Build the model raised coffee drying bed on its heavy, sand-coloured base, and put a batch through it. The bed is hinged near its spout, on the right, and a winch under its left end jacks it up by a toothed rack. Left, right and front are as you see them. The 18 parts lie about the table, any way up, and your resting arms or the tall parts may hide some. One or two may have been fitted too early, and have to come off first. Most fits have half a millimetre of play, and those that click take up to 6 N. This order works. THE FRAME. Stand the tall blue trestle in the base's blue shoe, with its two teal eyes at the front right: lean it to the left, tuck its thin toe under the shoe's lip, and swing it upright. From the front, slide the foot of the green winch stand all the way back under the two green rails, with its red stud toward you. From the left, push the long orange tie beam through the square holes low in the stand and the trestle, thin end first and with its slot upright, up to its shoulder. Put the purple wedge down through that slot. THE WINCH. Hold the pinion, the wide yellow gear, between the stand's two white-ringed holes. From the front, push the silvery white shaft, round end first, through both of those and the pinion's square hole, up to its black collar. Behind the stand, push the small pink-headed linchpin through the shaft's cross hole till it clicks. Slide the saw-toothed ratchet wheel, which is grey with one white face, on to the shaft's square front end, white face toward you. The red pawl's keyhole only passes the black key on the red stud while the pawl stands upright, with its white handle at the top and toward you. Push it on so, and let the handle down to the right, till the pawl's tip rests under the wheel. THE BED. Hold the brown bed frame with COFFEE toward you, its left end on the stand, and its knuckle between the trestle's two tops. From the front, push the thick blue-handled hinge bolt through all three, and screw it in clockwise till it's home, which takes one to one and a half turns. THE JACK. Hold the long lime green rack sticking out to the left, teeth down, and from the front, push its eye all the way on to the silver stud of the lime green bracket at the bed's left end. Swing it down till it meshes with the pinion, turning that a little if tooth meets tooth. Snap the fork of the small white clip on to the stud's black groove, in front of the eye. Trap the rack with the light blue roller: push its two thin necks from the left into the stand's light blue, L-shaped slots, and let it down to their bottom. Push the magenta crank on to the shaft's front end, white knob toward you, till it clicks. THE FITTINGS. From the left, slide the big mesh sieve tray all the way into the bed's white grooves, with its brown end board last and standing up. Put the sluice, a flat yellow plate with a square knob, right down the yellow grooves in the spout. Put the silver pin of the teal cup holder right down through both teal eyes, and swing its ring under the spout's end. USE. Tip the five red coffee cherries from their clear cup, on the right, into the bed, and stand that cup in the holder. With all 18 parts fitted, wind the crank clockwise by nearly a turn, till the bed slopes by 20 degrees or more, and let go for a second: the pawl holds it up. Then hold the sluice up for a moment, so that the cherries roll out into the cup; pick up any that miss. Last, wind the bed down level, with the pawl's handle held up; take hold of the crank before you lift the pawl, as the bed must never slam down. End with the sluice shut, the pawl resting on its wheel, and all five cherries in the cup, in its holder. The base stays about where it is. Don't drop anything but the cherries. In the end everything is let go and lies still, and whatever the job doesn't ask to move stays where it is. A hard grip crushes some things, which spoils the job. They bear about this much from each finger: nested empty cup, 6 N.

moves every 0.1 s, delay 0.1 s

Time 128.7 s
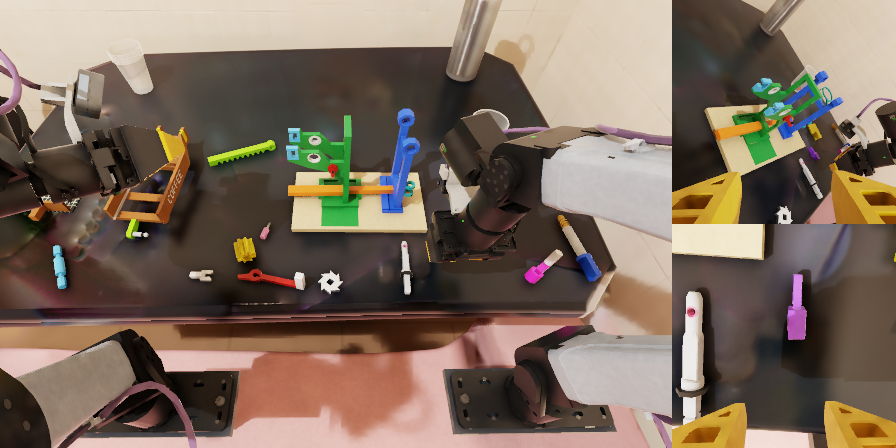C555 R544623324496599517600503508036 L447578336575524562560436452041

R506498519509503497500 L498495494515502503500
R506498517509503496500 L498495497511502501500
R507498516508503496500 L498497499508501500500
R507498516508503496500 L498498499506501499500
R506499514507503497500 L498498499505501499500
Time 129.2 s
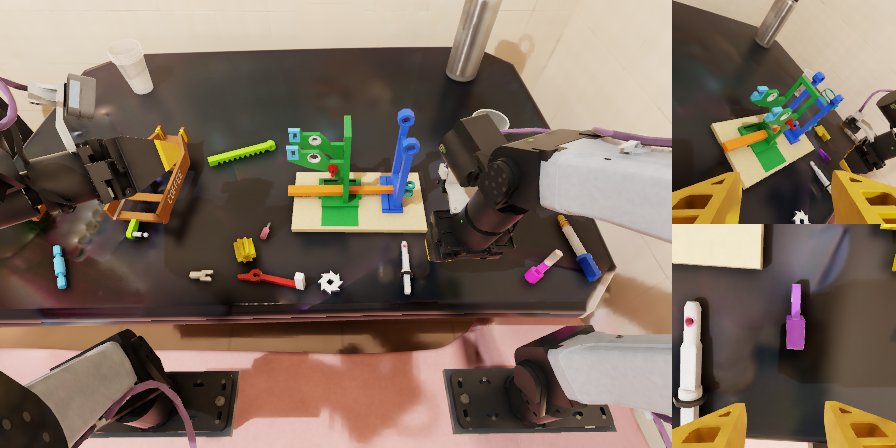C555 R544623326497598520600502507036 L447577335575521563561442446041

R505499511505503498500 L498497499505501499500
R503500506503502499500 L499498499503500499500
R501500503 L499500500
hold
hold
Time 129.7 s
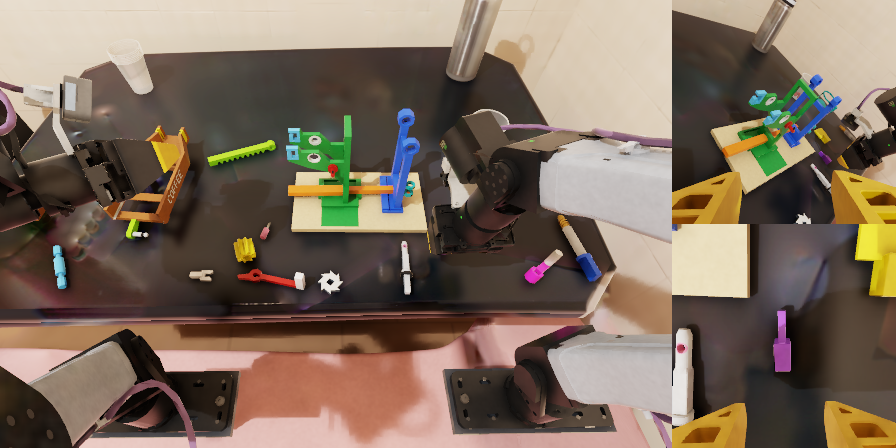C555 R545623329499597525600499505036 L446577335575518563561444443041

hold
hold
hold
R497501507503499501500
R495502515506499502500
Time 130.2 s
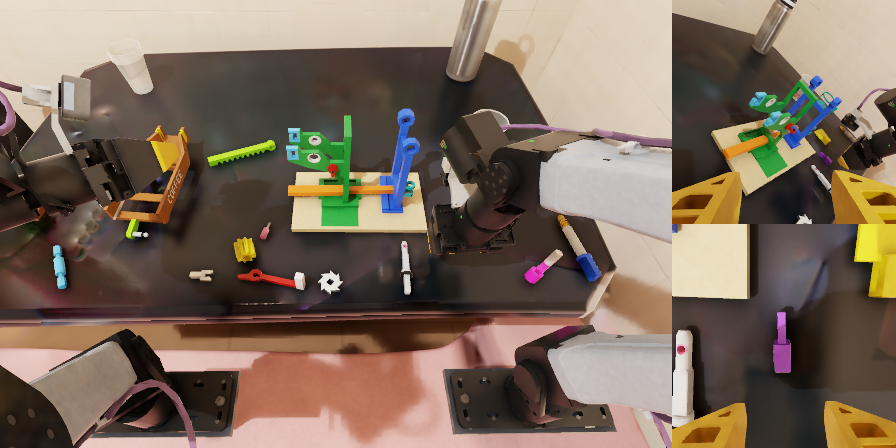C555 R545623329499597525600500505036 L446576335575517563561445443041

R495513518506499502500
R496523518504499501500
R499527510501499500500
R501524504499499499500
R500512504
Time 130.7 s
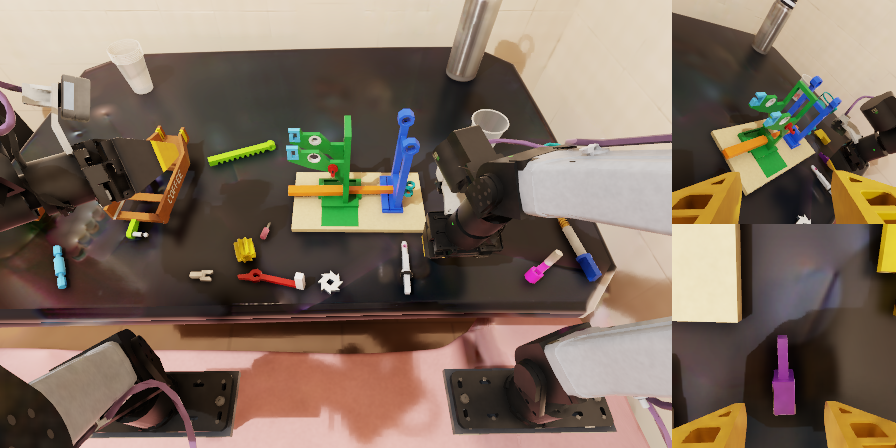C555 R545632331500597524600499503036 L446576335575517563561444443041

R499503505
R498499506502498500500
R499498504
R499499503
R500499503
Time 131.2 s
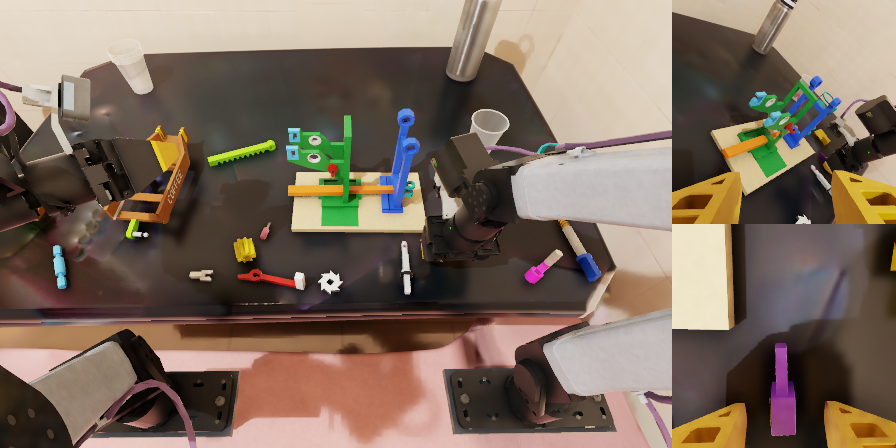C555 R545634332500597525600500504036 L446576335575517563561444443041

R500499503
R500499502
R499498502
R499498502
R499498502
R499498502
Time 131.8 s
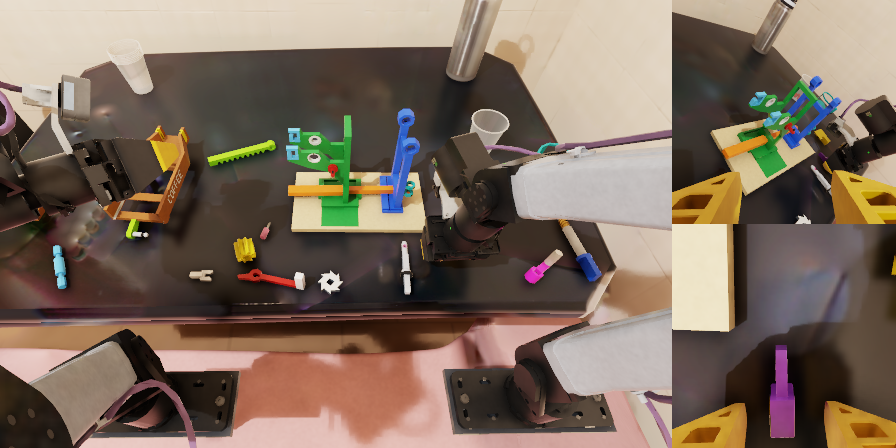C555 R545634332500597525600499505036 L446576335575517563561444443041

R499498502
R499498502
R499498502
R499498502
hold
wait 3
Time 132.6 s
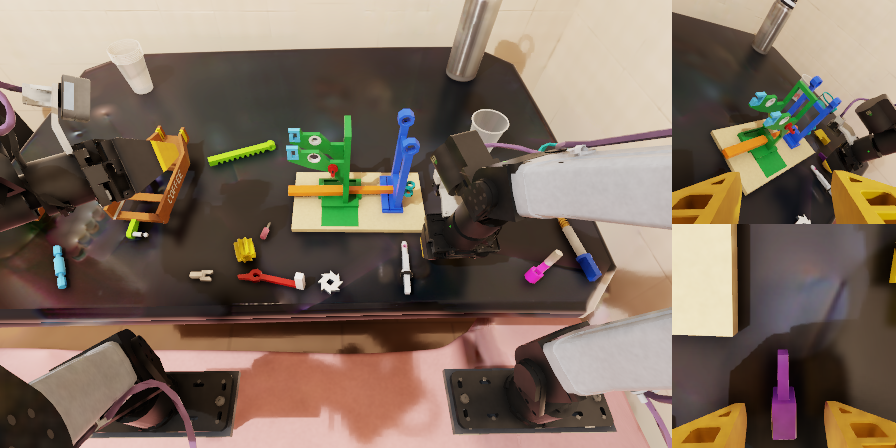C555 R545633333499597526600499505036 L446576335575517563561444443041

R500501499500500500465
R500501499500500500465
R500501499500500500486
R500501499500500500491
R500501499500500500491
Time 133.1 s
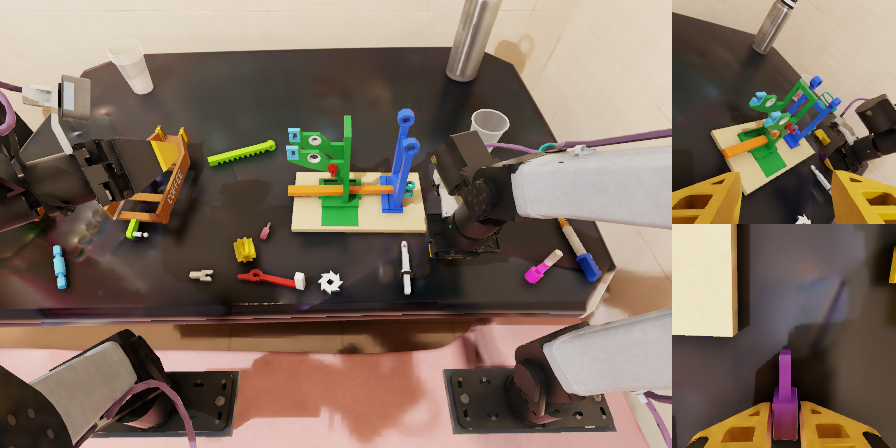C555 R545633333500597526600499505010 L446577335575518563561444443041

R501501499500500500491
R503500494497500500491
R504499488495500499491
R503489489495500499491
R502478492497500499491
R500472498500500500491
R499471503503500502491
R500481500
R501491496
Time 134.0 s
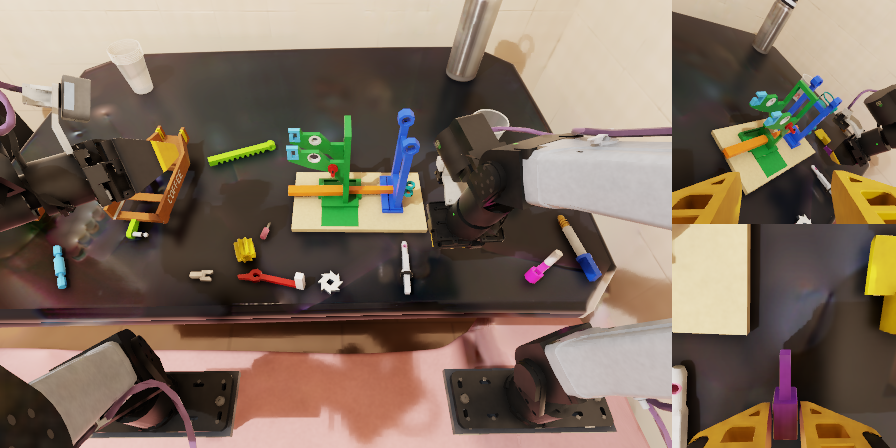C555 R545626335499596528600500505010 L446577335575518563561444443041

R502495494
R501496495
R501495496
R501495497
R500495498
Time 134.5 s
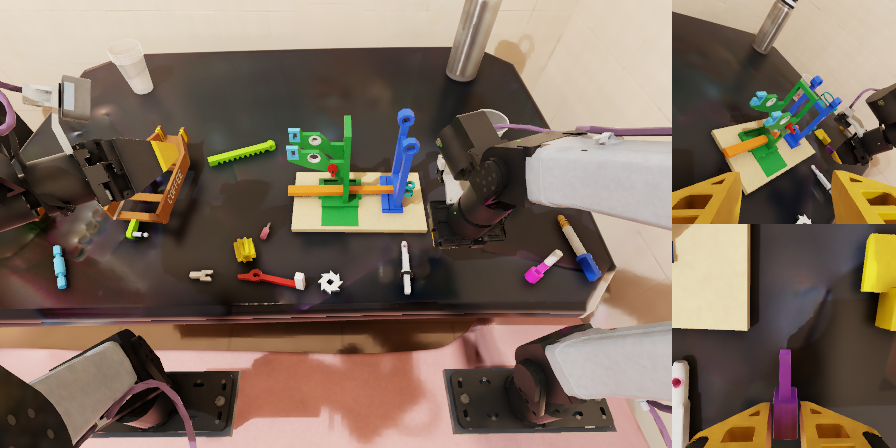C555 R545626333499596526600499505010 L446577335575518563561444443041

R500496499
R499498499
hold
hold
hold
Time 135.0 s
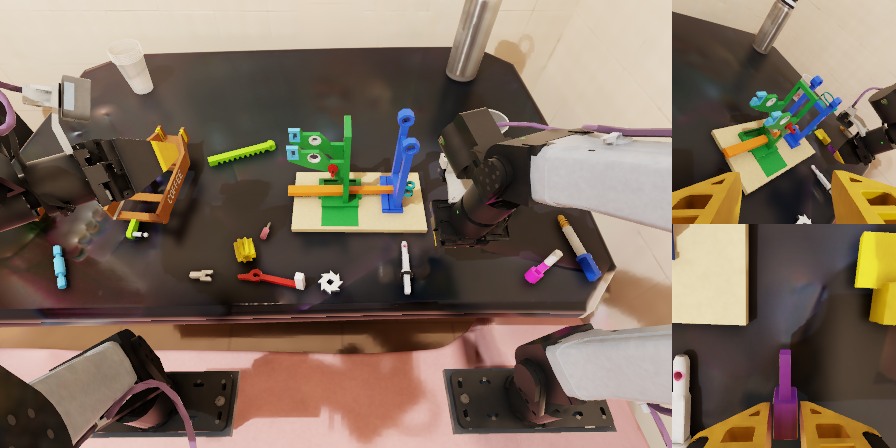C555 R545625333499596526600499505010 L446577335575518563561444443041

hold
R500499495497500500491
R502498490495499499491
R501491483490499500491
R499486477486499502491
R499486473479501505491
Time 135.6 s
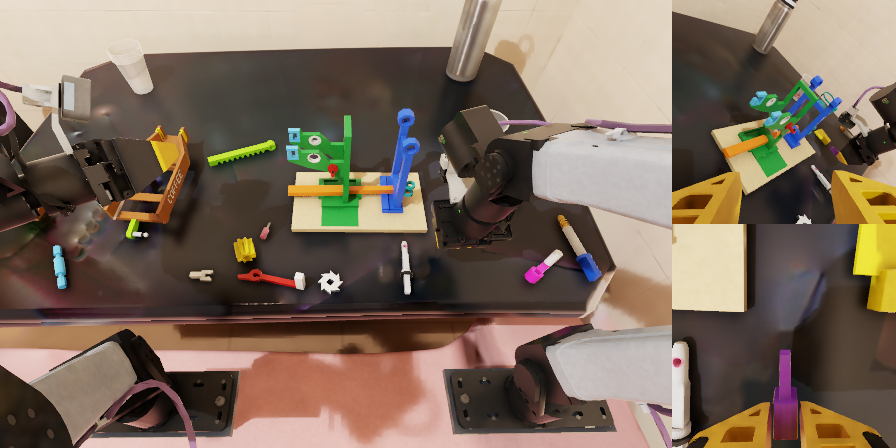C555 R545622331499598521600499505010 L446577335575518563561444443041

R500491469472503507491
R501499469470505507491
R499507470470506506491
R494509475478508504491
R490507483486510502491
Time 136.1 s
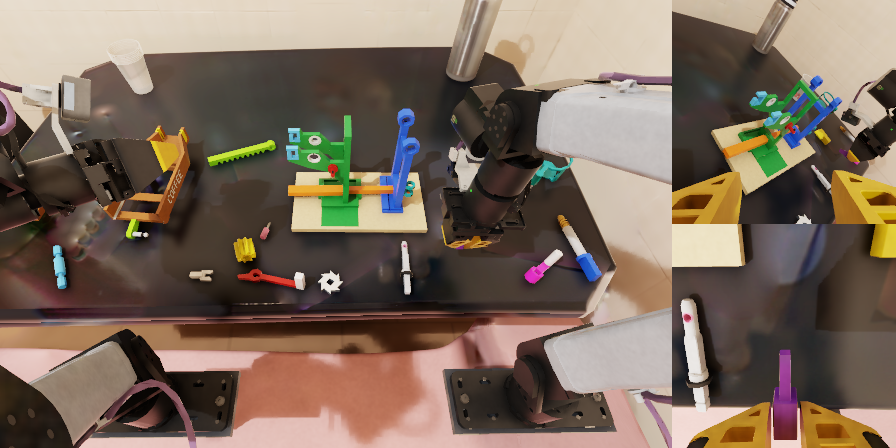C555 R546619325493600496600507498010 L446577335575518563561444443041

R480505492502512501491
R470504499514513500491
R462502496522510502491
R461501494527510504491
R466501497523511504491
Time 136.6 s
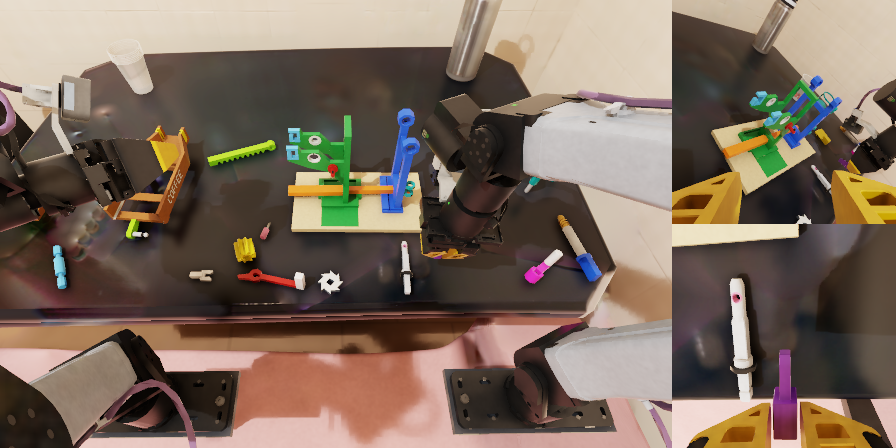C555 R534618321489599510599512495010 L446577335575518563561444443041

R469501500518511503491
R474501508513514501491
R477502511510516499491
R475503517507519495491
R469501525506520493491
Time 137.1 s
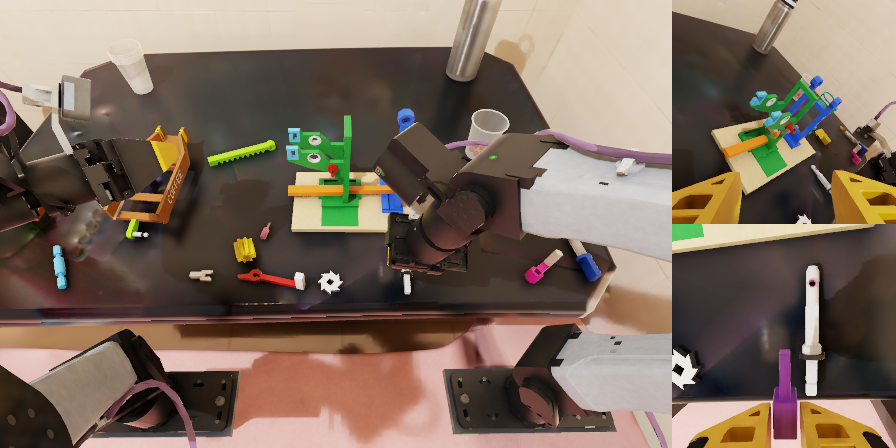C555 R522617319489596524599514490010 L446577335575518563561444443041

R456506531507517493491
R451513531506514493491
R460523523506510494491
R470527518506507497491
R487527510505506498491
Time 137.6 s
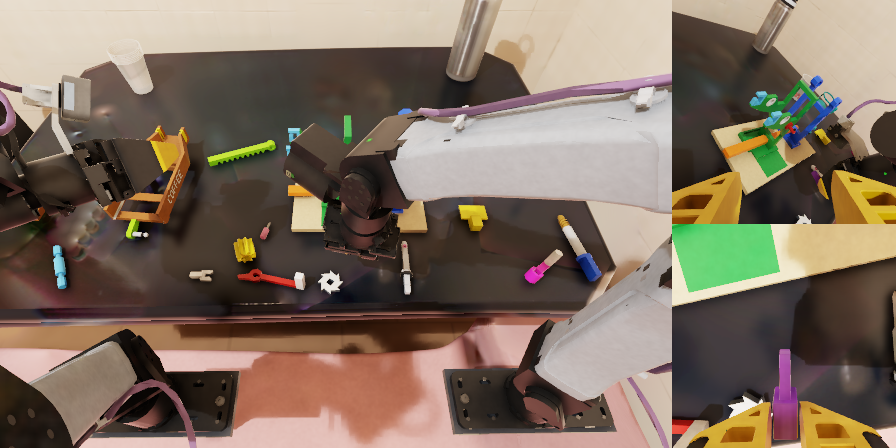C555 R505621327499596527598507480010 L446577335575518563561444443041

R496527507504505497491
R498526506504504498491
R501527504504503497491
R506529500502502496491
R509529497501502494491
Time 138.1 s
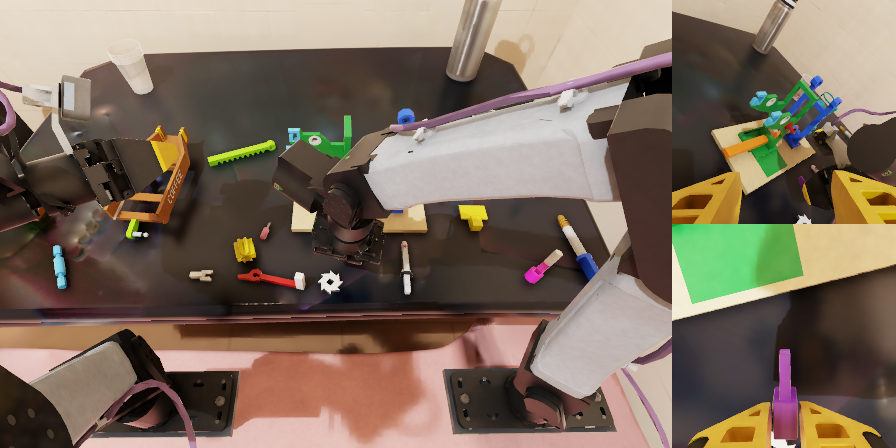C555 R502627328499596528597508478010 L446577335575518563561444443041

R509524497501502494491
R508519498502502495491
R507516499502502496491
R507515498502502495491
R507514498502502495491
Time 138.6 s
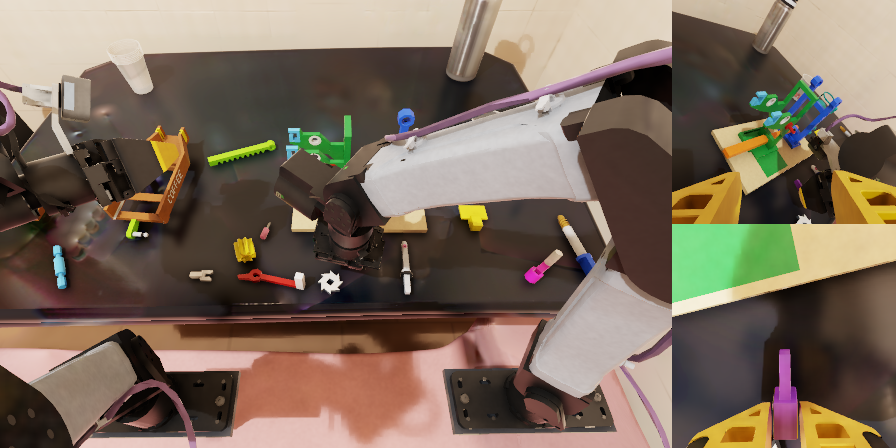C555 R503629328500596528597507478010 L446577335575518563561444443041

R508514498502502495491
R507513498501502496491
R505508500501502497491
R501503501
hold
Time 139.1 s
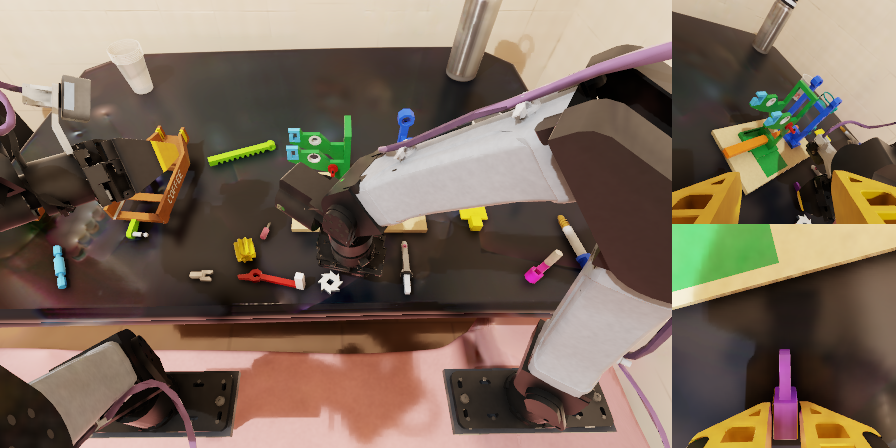C555 R505633328504596529597503476010 L446577335575518563561444443041

hold
hold
hold
R500500499499499500525
R500500500500499500525
R500500500500499500519
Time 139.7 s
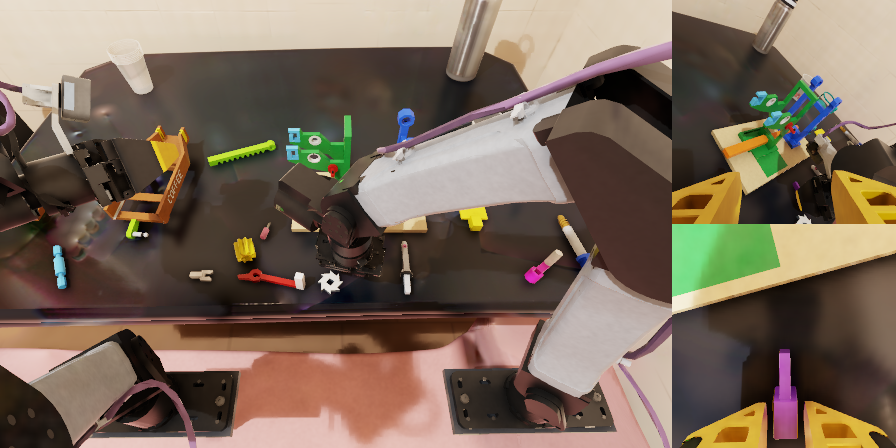C555 R505633328504595530597503475033 L446577335575518563561444443041

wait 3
R503498497499500499500
R505496494498501498500
R506491491498501497500
R508485488497501497500
R506475487498501498500
R502463489
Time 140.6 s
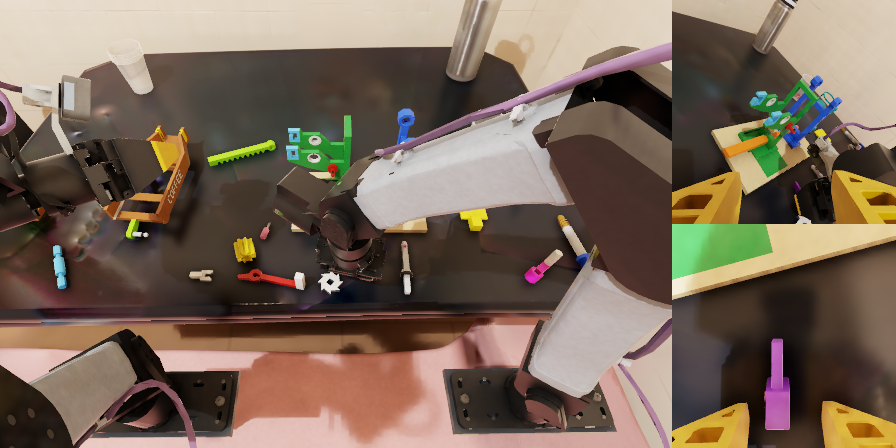C555 R506633325507596528597499476034 L446577335575518563561444443041

R495459494502501503500
R491461498503501505500
R495472499502501503500
R500481499
R501484499
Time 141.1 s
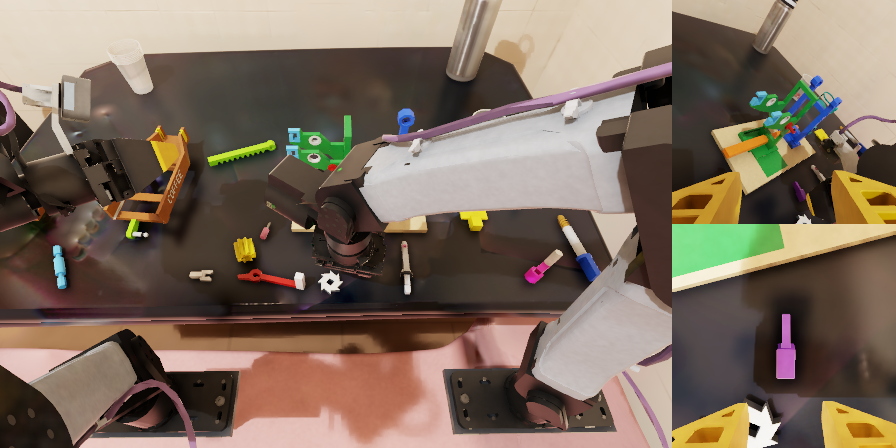C555 R504625324505596529597502477034 L446577335575518563561444443041

R500485500
R499485500
R499485501
R499486501501502502500
R500490501
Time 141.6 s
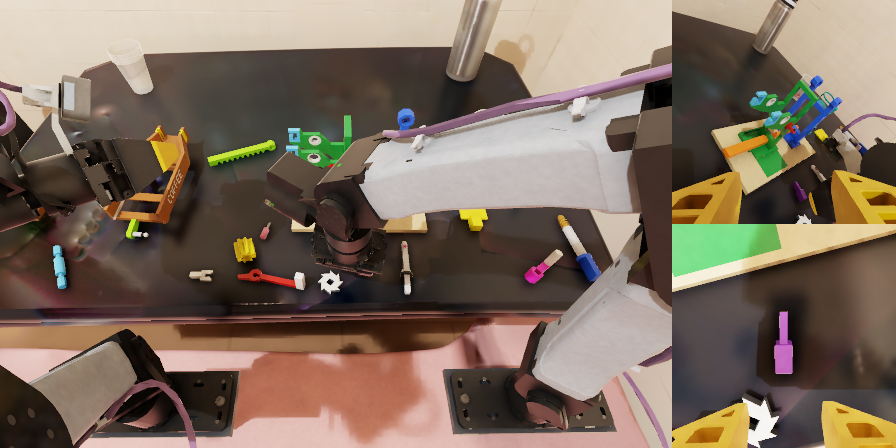C555 R504622324504596529597503476034 L446577335575518563561444443041

R501495500
hold
hold
hold
hold
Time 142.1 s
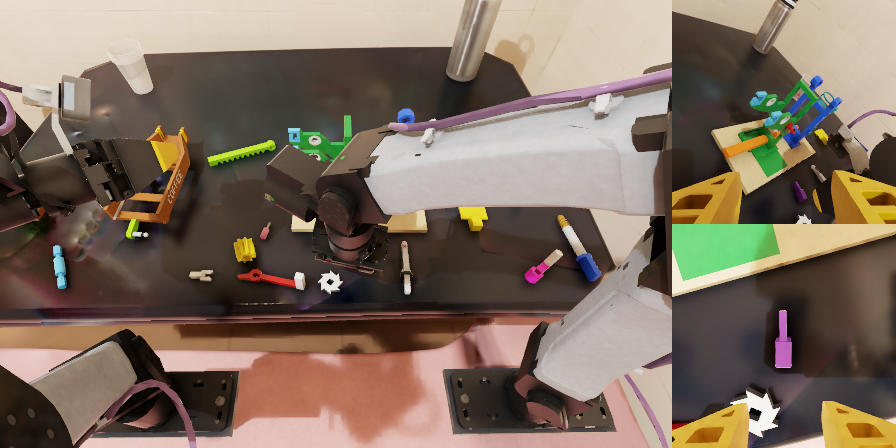C555 R504621324505596529597503475034 L446577335575518563561444443041

hold
R503499498499500499500
R507497495498500497500
R504488495499494496500
R500479496500487496500
R497478497500480495500
R497482497500474493500
R500490496499469489500
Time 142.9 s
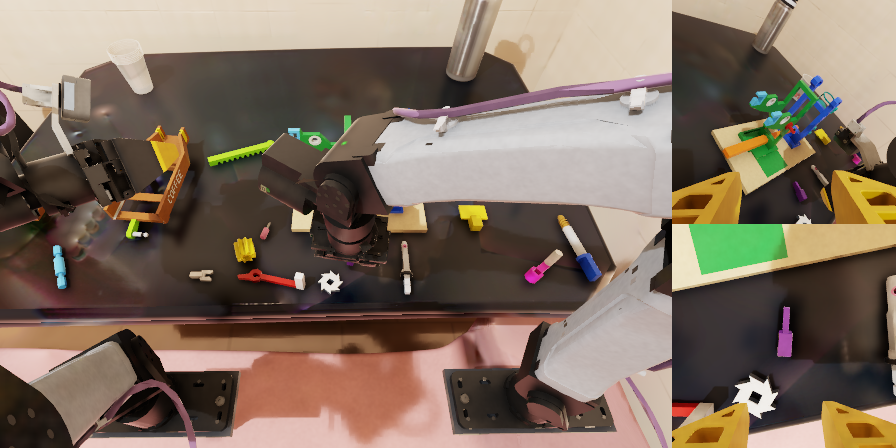C555 R503615323504595530599500487034 L446577335575518563561444443041

R502495496499466487500
R501496497499460486500
R501497498499455485500
R499497499499448483500
R499497499498442481500
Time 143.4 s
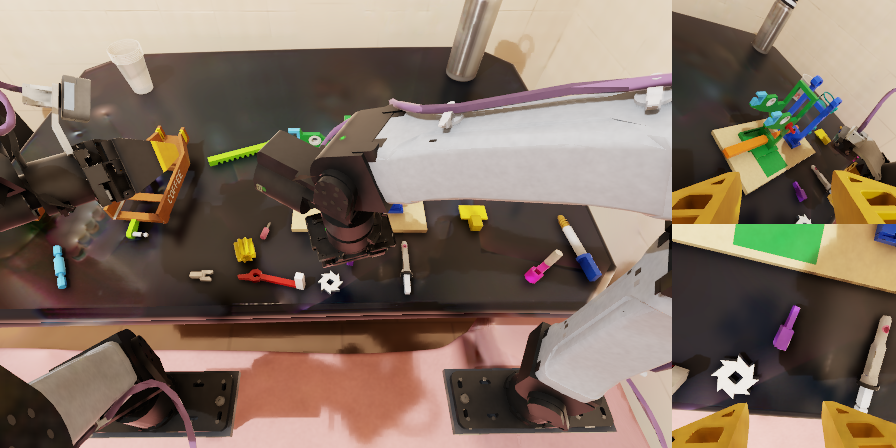C555 R504614322505595530594485531034 L446577335575518563561444443041

R498498499498438479500
R498499499498436478500
R498500499498435478500
R498501499497434477500
R498501499497434477500
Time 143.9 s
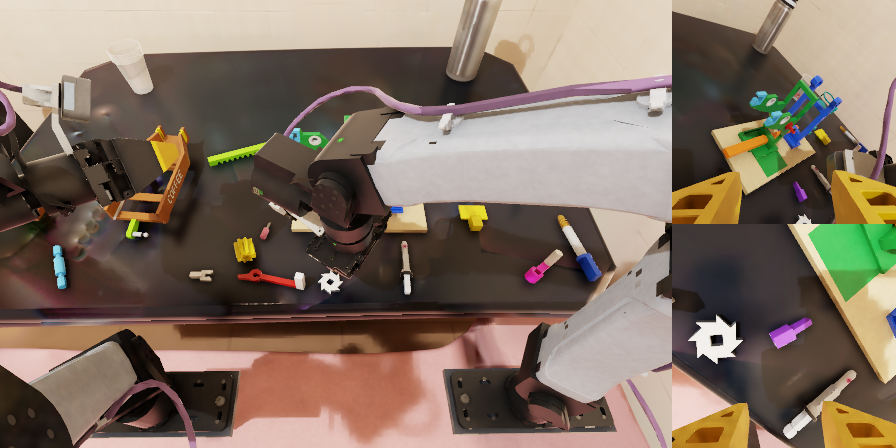C555 R504613322506595532543469584034 L446577335575518563561444443041

R498502499497434477500
R498503499497435476500
R498503498496435476500
R498504498496438477500
R498505498496442478500
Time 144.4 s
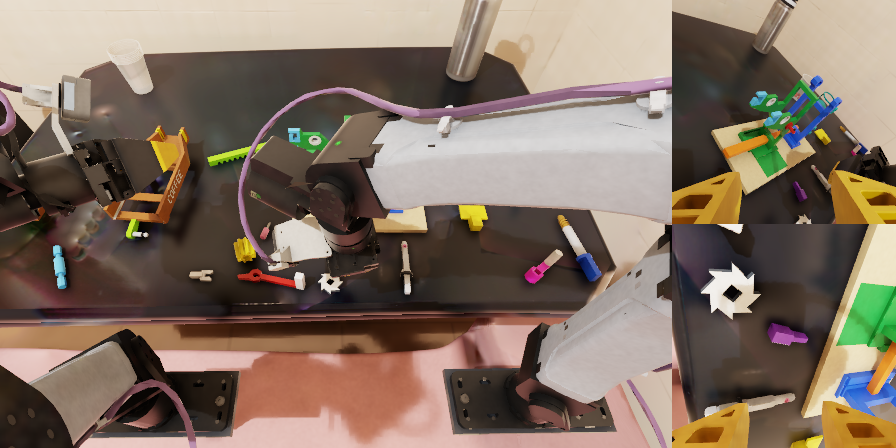C555 R504613322507594534466470589034 L446577335575518563561444443041

R498505498496446480500
R497506498496450481500
R497508498496453482500
R496509499497456483500
R496512501497460485500
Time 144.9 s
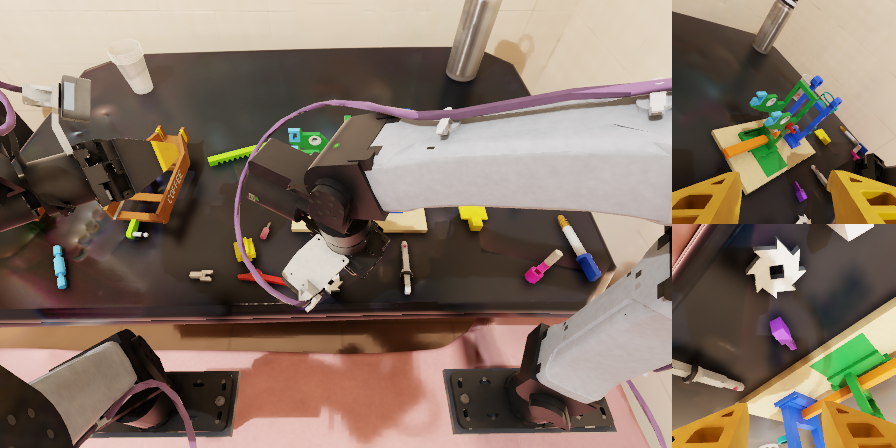C555 R504613322508593536419485556034 L446577335575518563561444443041

R495515503498464487500
R495522506498472491500
R495529508498479494500
R502534505497487494500
R506535504496493494500
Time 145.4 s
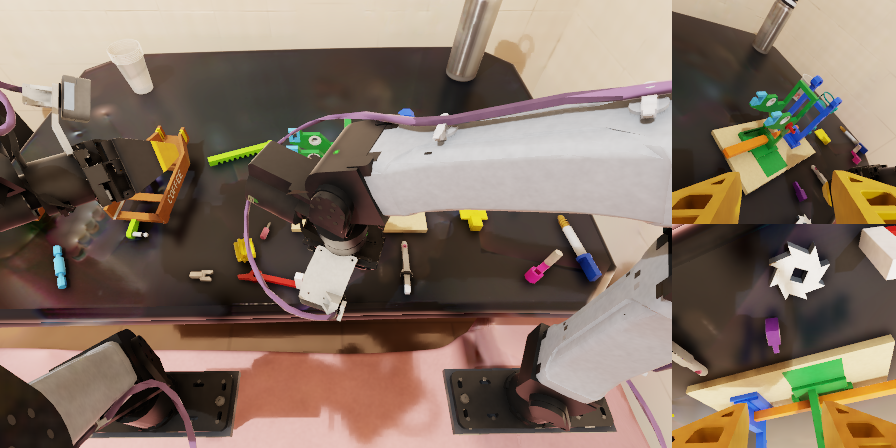C555 R503615323506593537404494529034 L446577335575518563561444443041

R506528502496496495500
R503522501497497497500
R501518500497497498500
R502517499497497498500
R503517499497497498500
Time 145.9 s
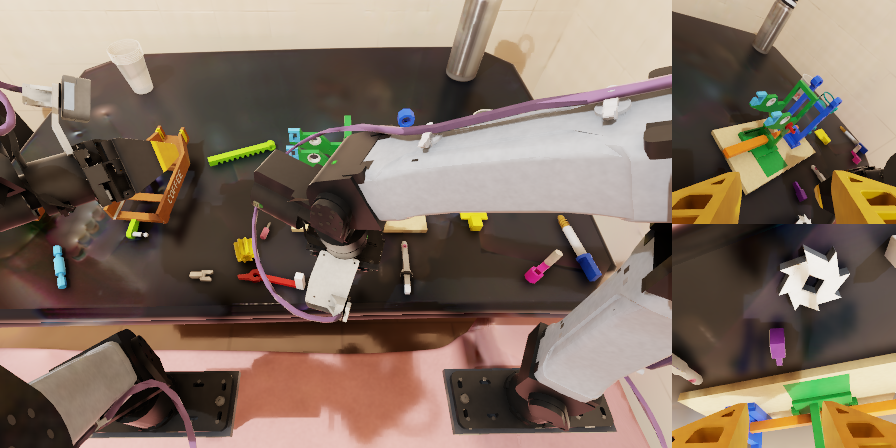C555 R503618324507593537404496527034 L446577335575518563561444443041

R503517498497498497500
R503515498497498498500
R500509499
R499504499
R498501499
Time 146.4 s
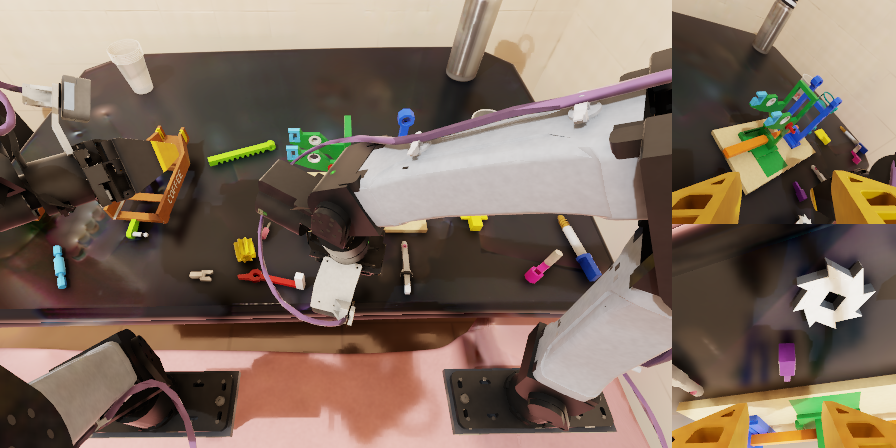C555 R505622324509593536403499525034 L446577335575518563561444443041

R498501497
R499501497
R500500498
hold
hold
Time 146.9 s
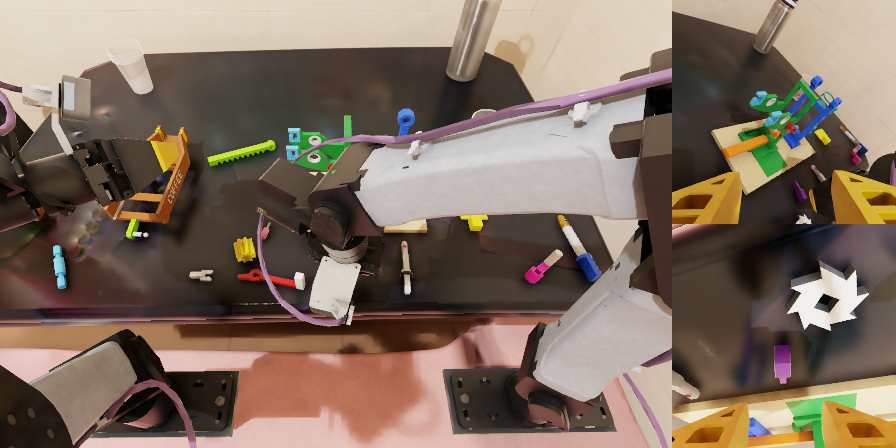C555 R504622324508593535403499525034 L446577335575518563561444443041

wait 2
R497503503501500501500
R492505506502498503500
R494517510501499503500
R498527513
R503530511499500499500
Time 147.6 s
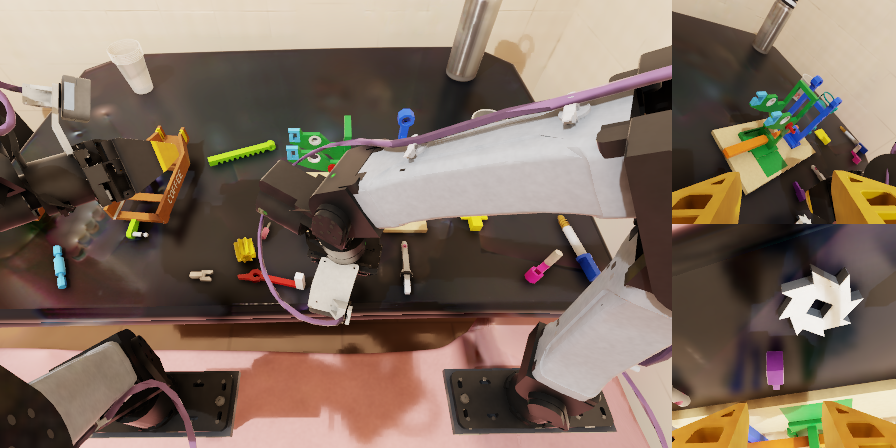C555 R504627326507593535403498525034 L446577335575518563561444443041

R505526507499500498500
R500513505
R498505504
R497501504
R498501503
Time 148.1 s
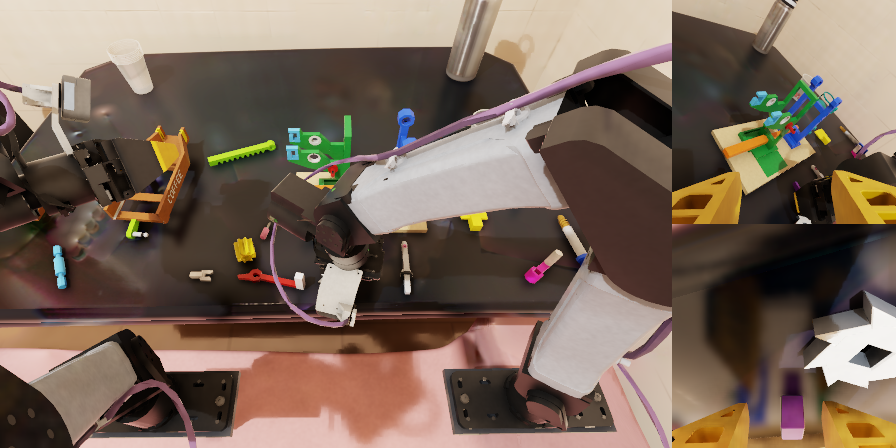C555 R506633327509594533403500525034 L446577335575518563561444443041

R498501502
R499501501
hold
hold
hold
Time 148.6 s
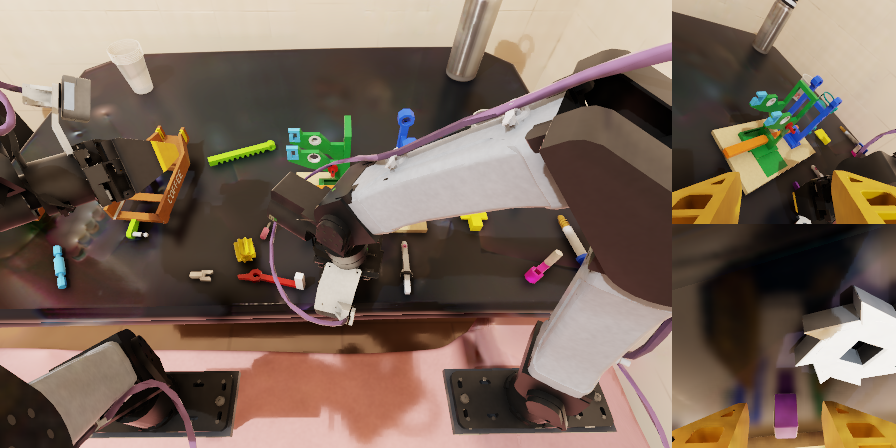C555 R505633327508594534403499525034 L446577335575518563561444443041

R500501500500500500467
R500500500500500500467
R500500500500500500487
R500500500500500500491
R500500500500500500491
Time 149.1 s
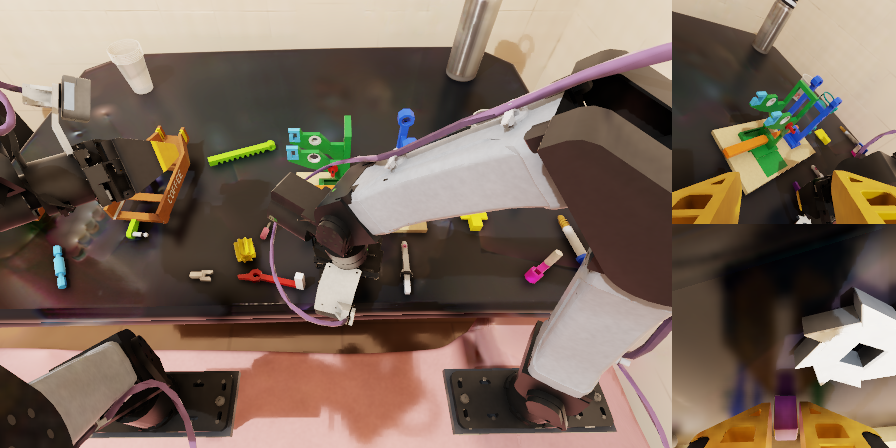C555 R505633327508594534403500525010 L446577335575518563561444443041

R500500500500500500491
R504498498499500498491
R508496495498500496491
R507486496498500497491
R507476496498500497491
R503471498499500498491
R497466502501500502491
R494470504503500504491
R496476502502500503491
R499482501
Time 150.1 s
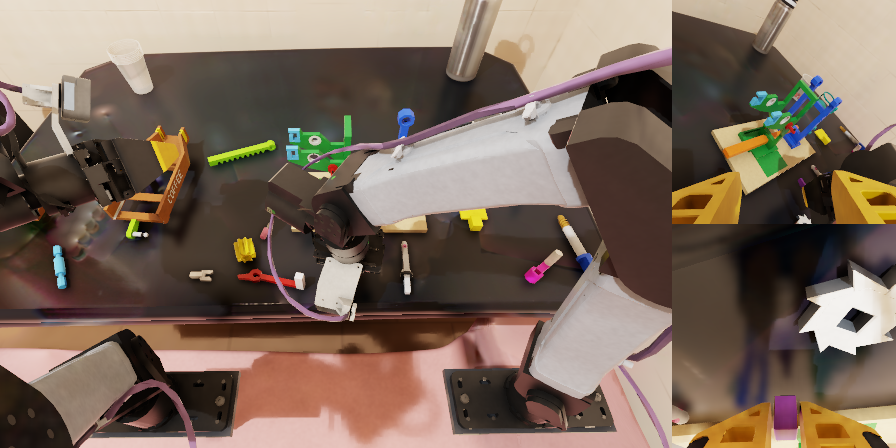C555 R506629327509594533403501525010 L446577335575518563561444443041

R498483501
R498483501
R497483502
R497485502
R499490501
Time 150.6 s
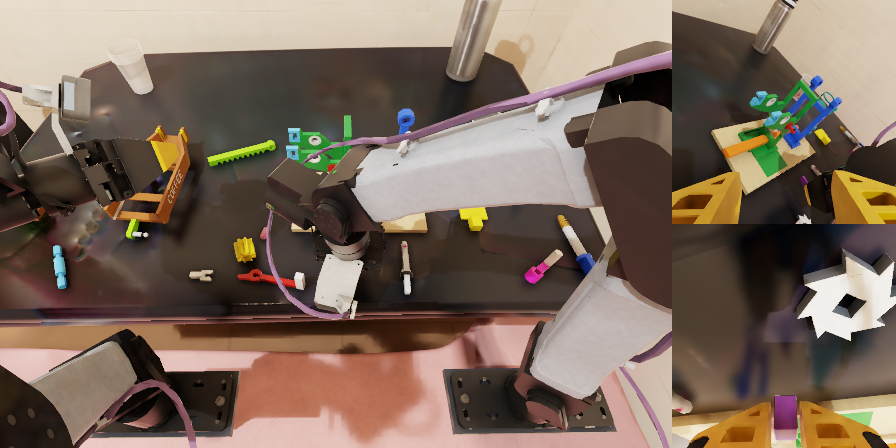C555 R505625327508594534403500525010 L446577335575518563561444443041

R501497500
R501500499
hold
hold
hold
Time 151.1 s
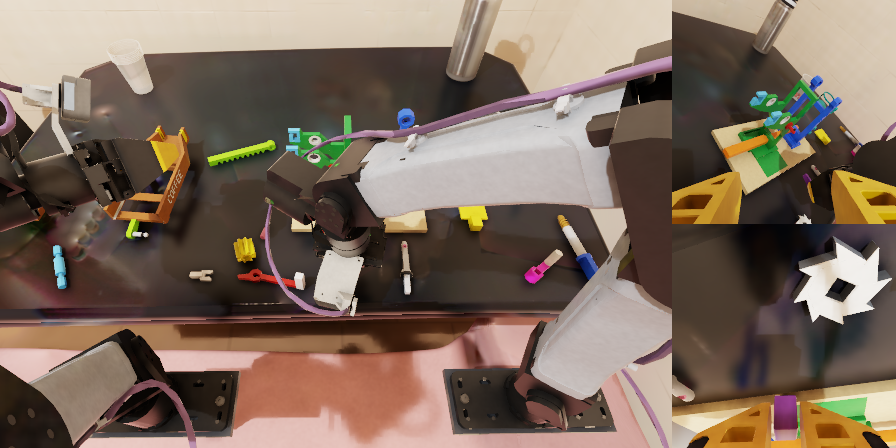C555 R506624327509594534403500525010 L446577335575518563561444443041

hold
R503499498499500498491
R507496496498500497491
R505485496498500497491
R503475498
R497465502500500500491
R494462503
R489458505501500501491
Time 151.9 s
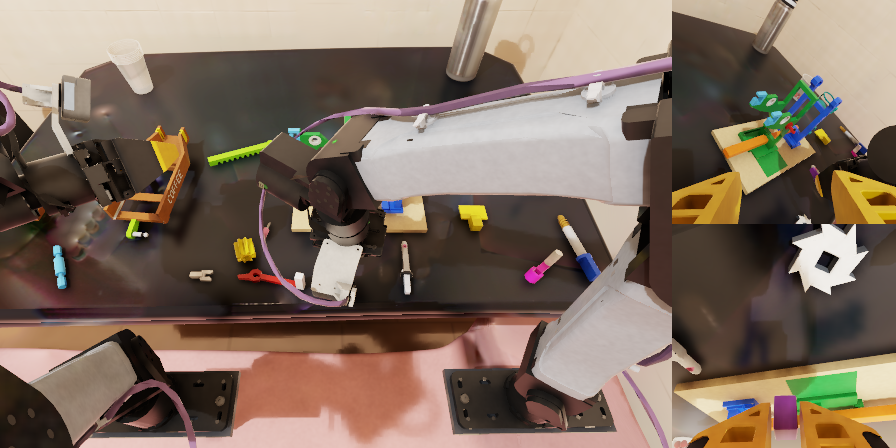C555 R504614328508594534403500525010 L446577335575518563561444443041

R485456507501499502491
R478448512503499504491
R472444515504500505491
R468442517504500506491
R467447518504500506491
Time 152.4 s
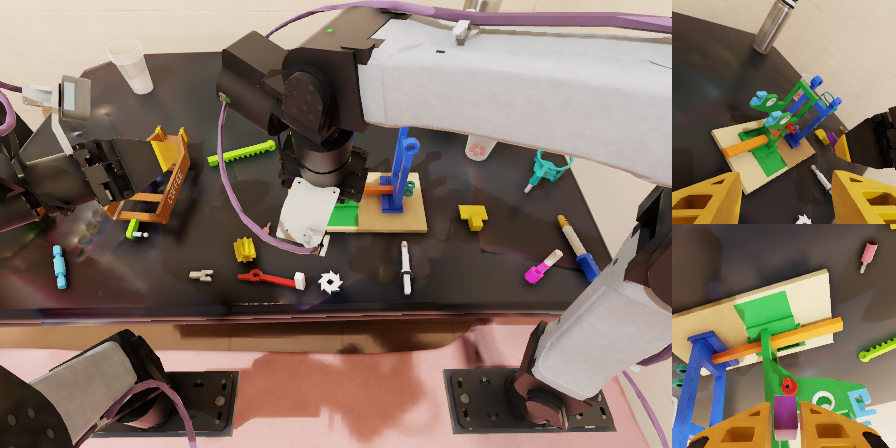C555 R492587336495590542404483524010 L446577335575518563561444443041

R470451516504500506491
R471451514504500507491
R477458512502500508491
R482466512500500508491
R490481510495500507491
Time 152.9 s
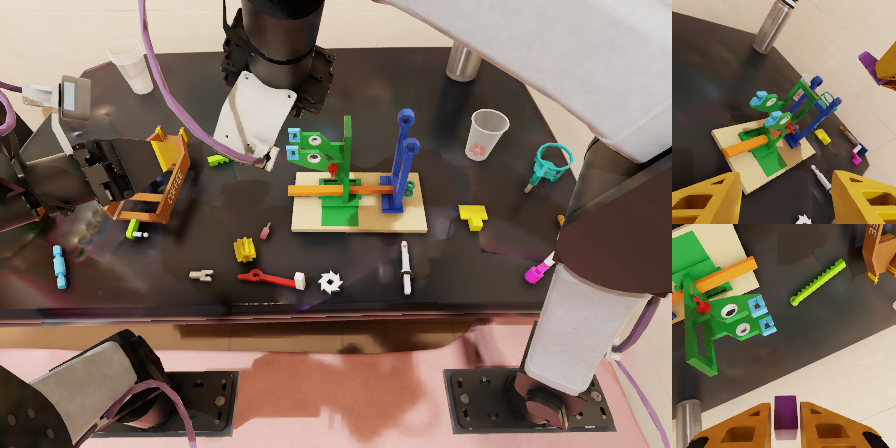C555 R481561342480584551409465521010 L446577335575518563561444443041

R494490511492501507491
R502501516489502507491
R506506519487502507491
R509514520485502507491
R508518519484502507491
